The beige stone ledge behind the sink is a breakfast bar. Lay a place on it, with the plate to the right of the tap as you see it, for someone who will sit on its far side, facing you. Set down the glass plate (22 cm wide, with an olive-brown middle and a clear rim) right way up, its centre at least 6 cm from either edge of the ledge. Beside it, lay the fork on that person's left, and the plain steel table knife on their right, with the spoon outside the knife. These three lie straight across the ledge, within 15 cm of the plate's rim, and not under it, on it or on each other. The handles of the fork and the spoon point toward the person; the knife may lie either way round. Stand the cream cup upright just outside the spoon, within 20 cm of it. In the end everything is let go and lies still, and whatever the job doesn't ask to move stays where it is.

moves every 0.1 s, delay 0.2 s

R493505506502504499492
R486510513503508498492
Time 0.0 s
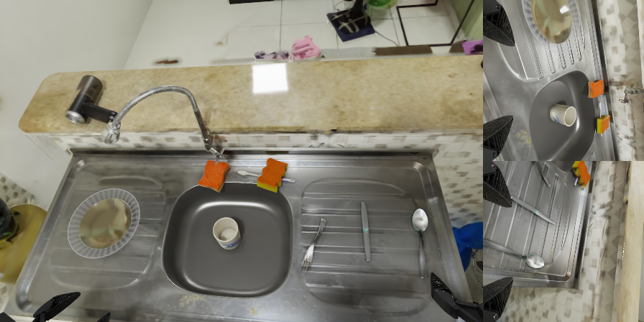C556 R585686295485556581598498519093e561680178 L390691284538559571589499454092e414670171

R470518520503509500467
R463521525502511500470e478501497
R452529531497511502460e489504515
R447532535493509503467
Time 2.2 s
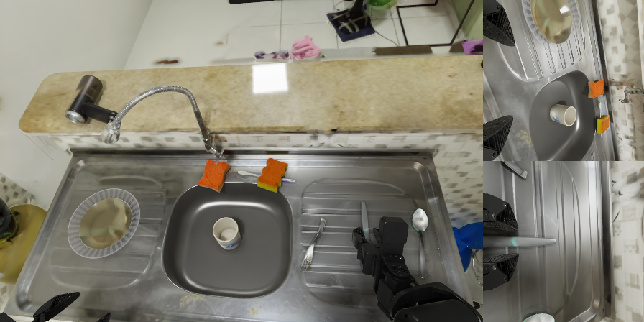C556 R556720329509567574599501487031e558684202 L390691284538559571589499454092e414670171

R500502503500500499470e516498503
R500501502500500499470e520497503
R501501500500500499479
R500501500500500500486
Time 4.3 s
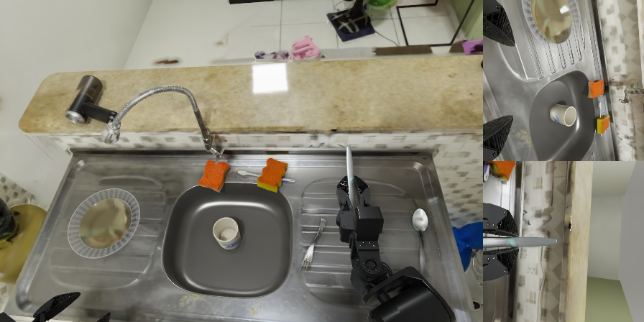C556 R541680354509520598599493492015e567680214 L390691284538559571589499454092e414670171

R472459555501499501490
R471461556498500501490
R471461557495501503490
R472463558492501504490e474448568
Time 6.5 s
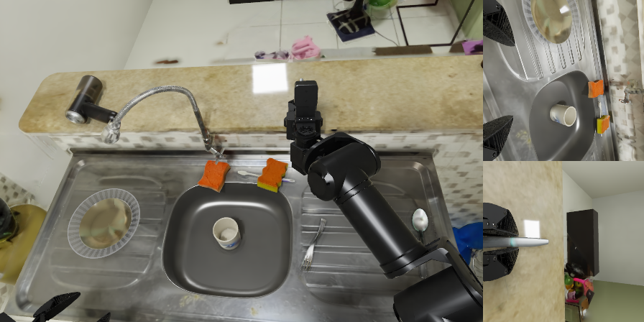C556 R519667404509538592600500491024e554642267 L390691284538559571589499454092e414670171

R500477485501493497500e531498499
R503479482501487493500e545495497
R519487472503476483500
R523494461504467479500
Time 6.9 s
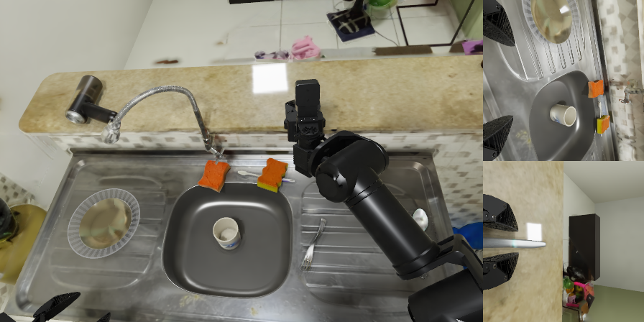C556 R520662397503540592600495499030e566642265 L390691284538559571589499454092e414670171

R540503454504466475500
R539506450503465474500
R541508449503466473500
R543511449502467473500e554473456
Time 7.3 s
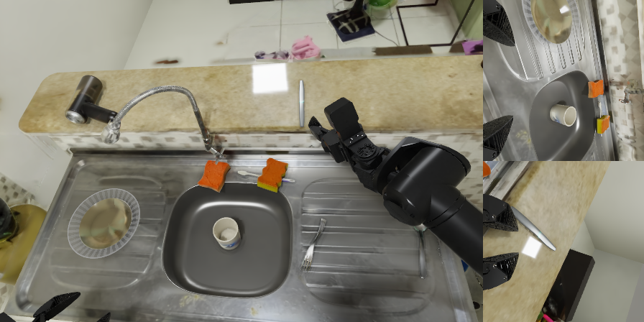C556 R532663379470541586581463546030e595635253 L390691284538559571589499454092e414670171

R543517449501467473500e541477458
R544517450501468473500
R547521451499468472500
R548522454499469472500
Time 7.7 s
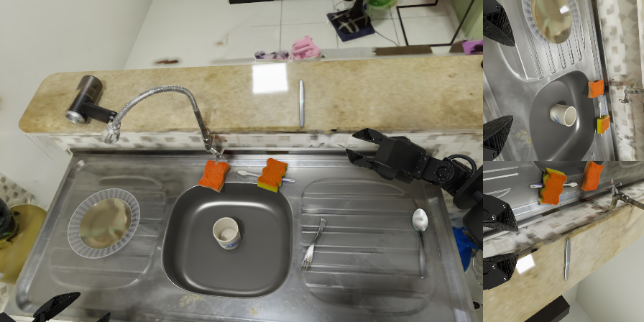C556 R548668358450556566530440574030e614625237 L390691284538559571589499454092e414670171

R549524458499469471500
R548526459497469471500
R547527463496469472500
R546529465496469472500e492503514
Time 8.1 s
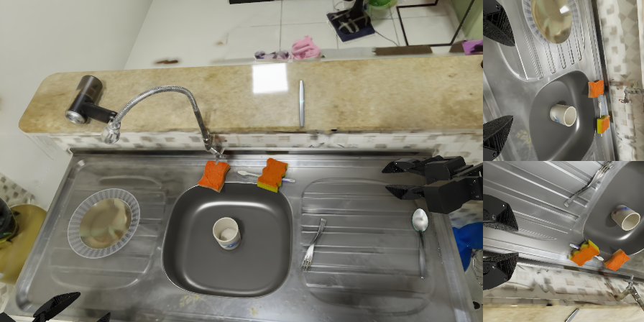C556 R566679338453579539467443575030e618620232 L390691284538559571589499454092e414670171

R541533470494468472500e486506523
R537535474493468473500
R529537482493470476500
R524539486492473478500
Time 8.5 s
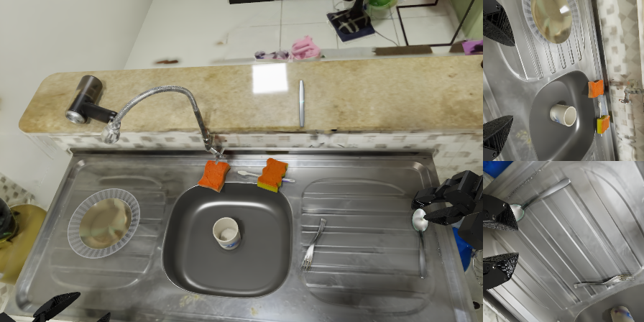C556 R583693323477596513418473551030e614621239 L390691284538559571589499454092e414670171

R513532493494480484500
R505523498497486489500
R501510500499493495500
R499503500
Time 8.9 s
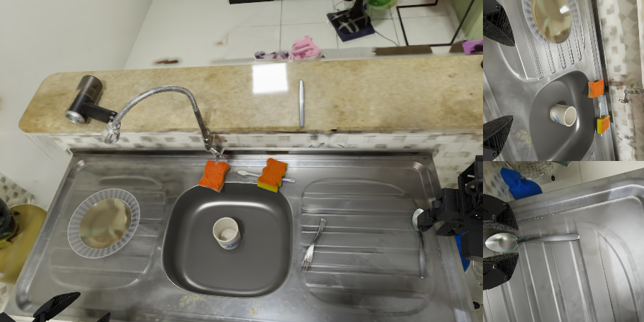C556 R590706319499600501403499524030e606622250 L390691284538559571589499454092e414670171

hold
hold
hold
hold
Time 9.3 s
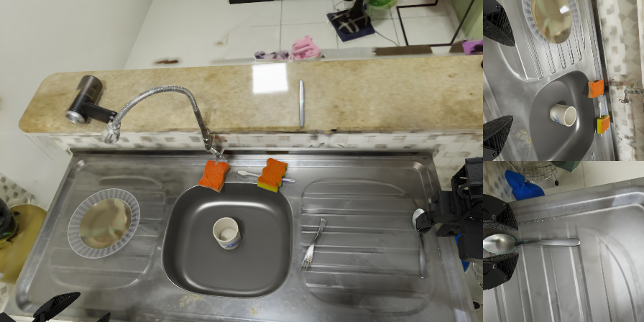C556 R590707319500600500403500522030e604623252 L390691284538559571589499454092e414670171

hold
R499507501
R499514501
R500525499
R501531499
R500527499
R499520499
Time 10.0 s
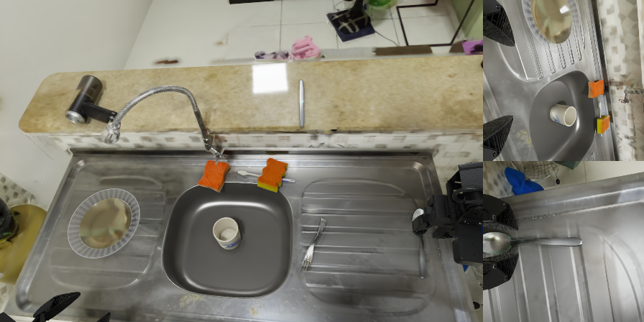C556 R590716319500600501402500522030e602625252 L390691284538559571589499454092e414670171

R500512500
R500508499
R500503500500501500471
R500502500500501500471
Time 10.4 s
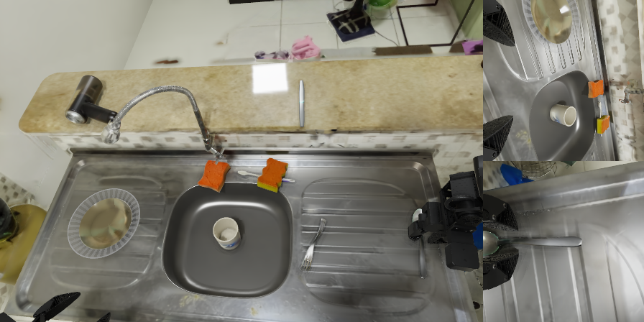C556 R590721319500600500402500522030e601628253 L390691284538559571589499454092e414670171

R499502499499500500479
R501500499500500500492
R501500499500500500492
R501500499500500500492
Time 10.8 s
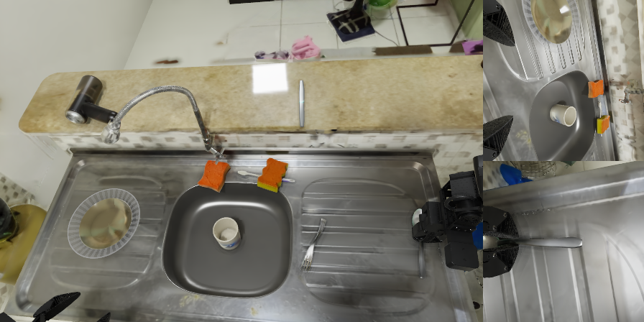C556 R589721319500600500402500522010e600628253 L390691284538559571589499454092e414670171

hold
hold
R500490500
R500480500
R494472504502508507492
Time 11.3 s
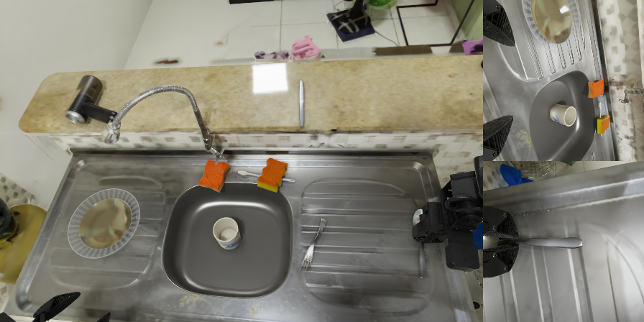C556 R590720319500600500403500522010e602627252 L390691284538559571589499454092e414670171

R487470507503516515492
R480465511503526522492
R472462515503532527492
R466459517501533529492
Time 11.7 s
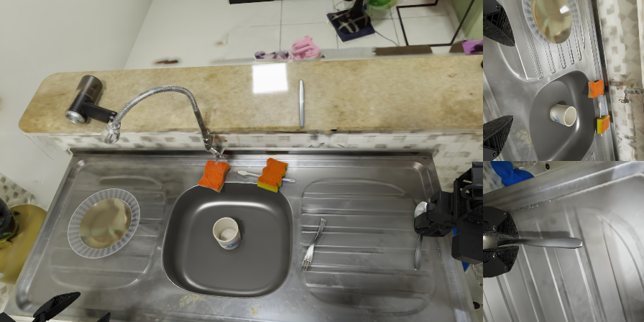C556 R584707322481598506412480543010e607625247 L390691284538559571589499454092e414670171

R463459518500533530492
R459457522499532530492
R459458523497532530492
R454457527496532530492
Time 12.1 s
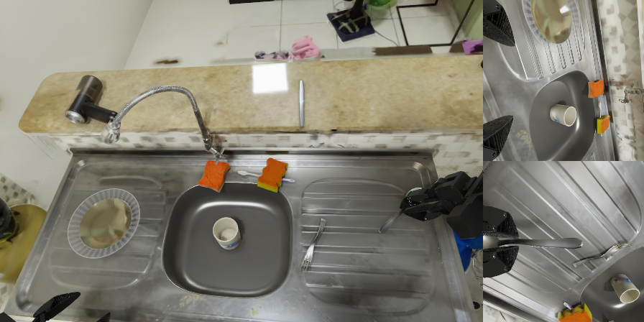C556 R570689333449582527460450577010e615626236 L390691284538559571589499454092e414670171

R454459528495531529492e503509489
R452459530494530528492e497512499
R451459532493530528492
R450459535492529527492
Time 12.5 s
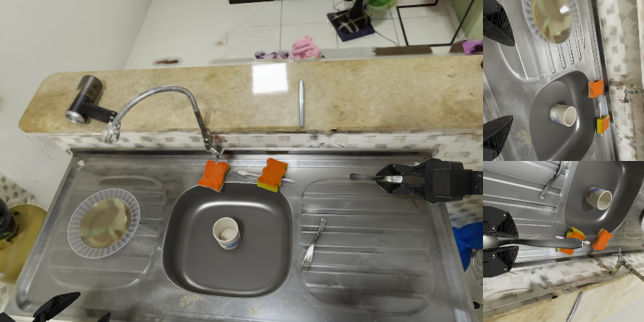C556 R553672347438559552524452584010e616628232 L390691284538559571589499454092e414670171

R450461537491528525492
R451462541490528523492
R451461543490528521492
R455465545490529519492e431522552
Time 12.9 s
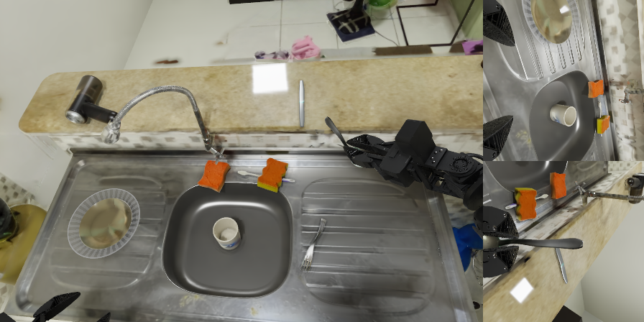C556 R535659364447546572573480566010e605634243 L390691284538559571589499454092e414670171

R456469546489529517492e417516551
R456475547488530516492
R459478549487531513492
R467488538489526509492
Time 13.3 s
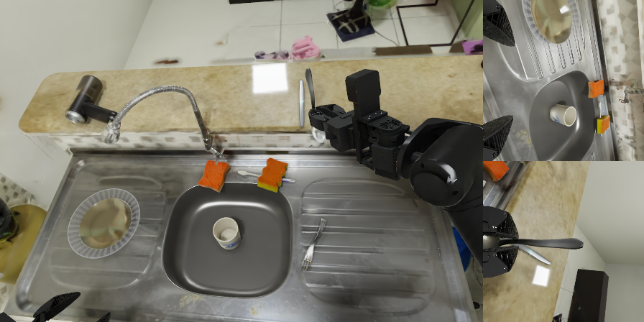C556 R519648384473548584596507527010e578637262 L390691284538559571589499454092e414670171

R476496528492521506492
R491513520496511502492
R497524513
R502528515
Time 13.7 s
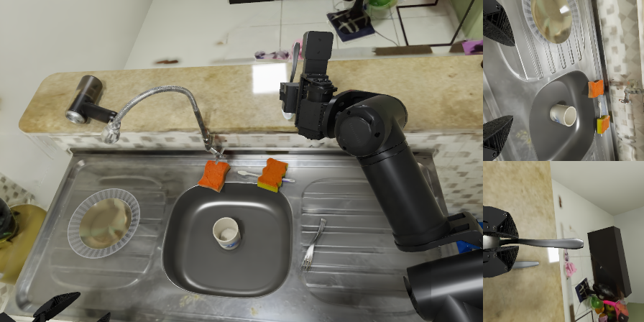C556 R509646397492555583598518497010e554629273 L390691284538559571589499454092e414670171

R499525518e495478505
R499521513
R502522508
R499527502
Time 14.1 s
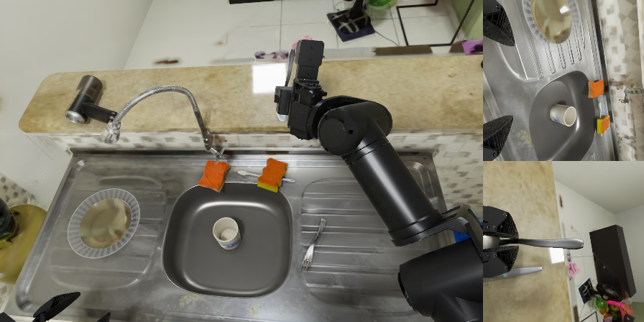C556 R509655403492555583598518497010e551624274 L390691284538559571589499454092e414670171

R499531499
R499526498
R499523498
R499515498
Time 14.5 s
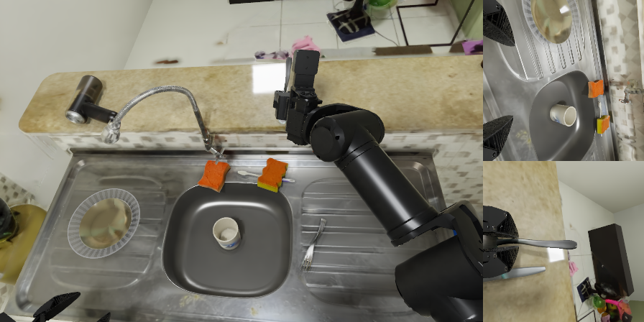C556 R508663404493555584598518497010e550623274 L390691284538559571589499454092e414670171

R501510498
R502505499
R502504499
R502504499
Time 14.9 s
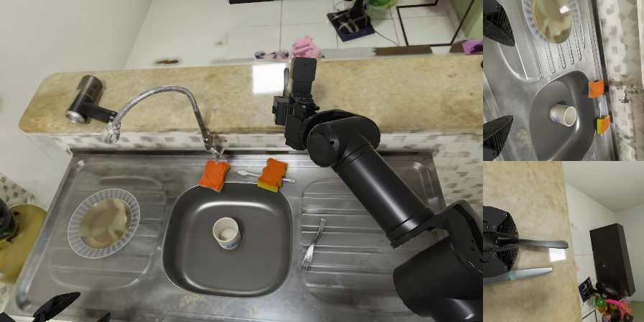C556 R507665404493555583598518497010e549624274 L390691284538559571589499454092e414670171

R502504499
R502504499
R501504499
R501503499
R501503499
R501503499
R500502499
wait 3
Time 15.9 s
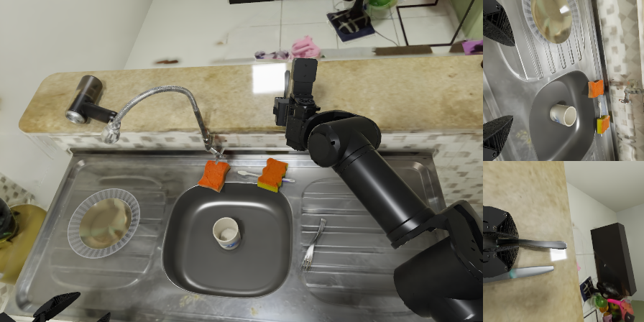C556 R508666404493555583598517497010e549624274 L390691284538559571589499454092e414670171

hold
R499500500499500500522
R499499500500500500522
R501485498501500500518
R501476493501500501507
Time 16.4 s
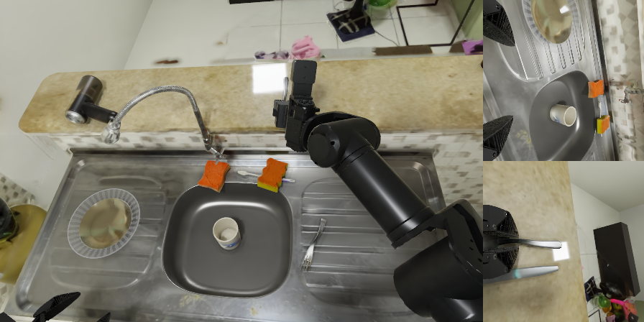C556 R507668403493557582599517497023e551624274 L390691284538559571589499454092e414670171

R499467483502500501500
R497465474503500501500
R495482459505500502500
R495501446505501502500
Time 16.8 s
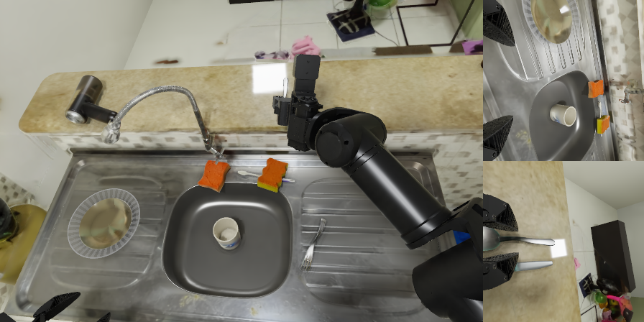C556 R509658397495555583599516495030e560628272 L390691284538559571589499454092e414670171

R496526437502502501500
R496532437500503500500
R499538438498504500500
R500541440497505500500
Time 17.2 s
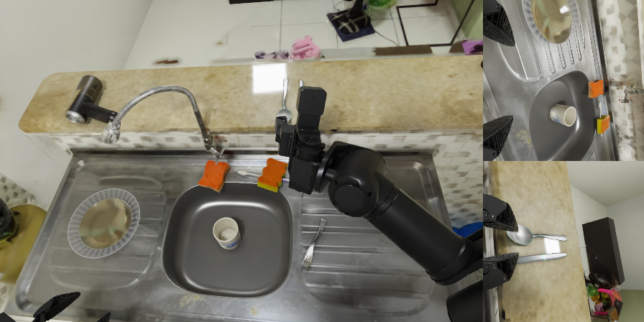C556 R511662375501550586598515490030e572643263 L390691284538559571589499454092e414670171

R503544441495506499500
R502545441494507499500
R504544443493508498500e496534469
R503545444492508498500e492533468
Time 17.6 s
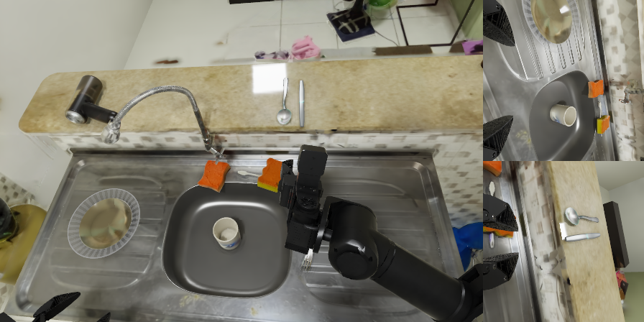C556 R514678352512554584597513478030e576658251 L390691284538559571589499454092e414670171

R503541451492508500500
R503537456493507499500
R505540456492509500500
R507545454489512501500
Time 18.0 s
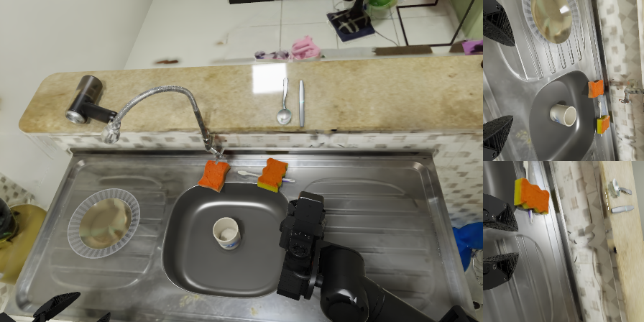C556 R517692333525558577594505466030e569672235 L390691284538559571589499454092e414670171

R504536466491508500500e467516458
R499526478494505502500e485506479
R498512492498502501500
R494505498
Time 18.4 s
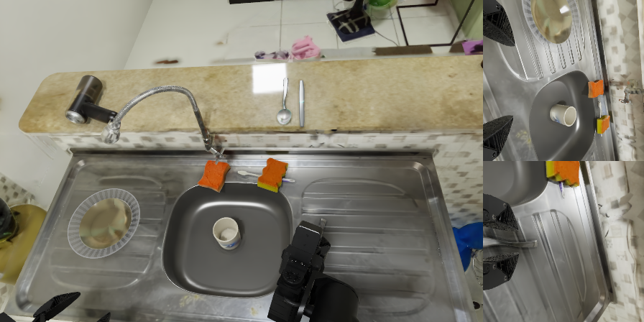C556 R521707319536566567589499453030e554682216 L390691284538559571589499454092e414670171

R493500501
R493499501
R493499501
R493499501
R494499501
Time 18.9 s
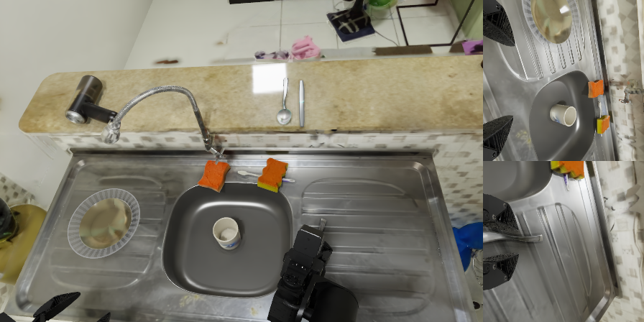C556 R521708318536566566588499453030e553683215 L390691284538559571589499454092e414670171

R496500500
R498500500
hold
hold
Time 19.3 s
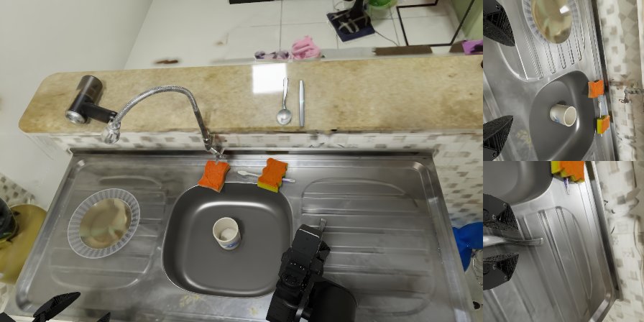C556 R520708319535567566589500454030e553683215 L390691284538559571589499454092e414670171

hold
R502507504
R504514507
R508523510500502499500
R509528513
R507524511
